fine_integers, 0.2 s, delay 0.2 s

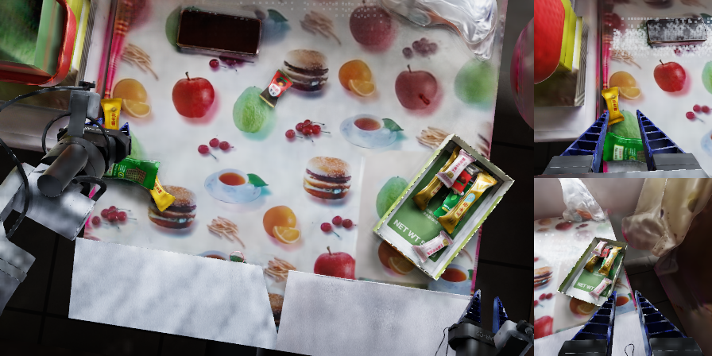R 255 -299 144, 79 -17 -59, -21 -98 0, 33. L 463 417 76, 57 -2 -82, -1 -100 2, 48. Camera 363 105 1084, 4 1 -100, 15 -99 0
25484,-29863,14420,26999,-2785,13805,3277,46280,41682,7578,29837,-5,9308,4849

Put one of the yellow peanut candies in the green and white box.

25476,-29864,14414,26999,-2776,13808,3300,46605,43095,6629,30019,236,9215,4872
